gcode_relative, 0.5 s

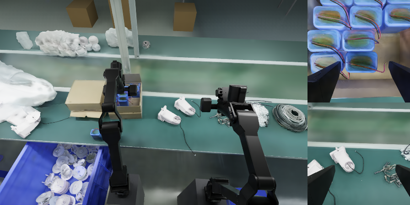R 352 -212 302, 79 2 -61, 4 -100 1, 86. L 464 285 178, 30 1 -95, 7 -100 1, 68. Camera -123 65 876, 61 3 -79, 6 -100 1

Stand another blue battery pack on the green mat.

T2 G91 G1 X-1.2 Y-0.7 Z-11.1 A0.0 B0.0 C0.0 S68.8
